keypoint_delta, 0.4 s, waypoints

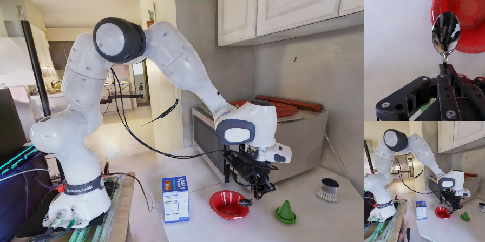R 251 445 532, 8 99 7, -28 -5 96, 7. Camera 551, -1 28 96, 100 5 0

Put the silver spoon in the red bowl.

R421527540545489526540491510
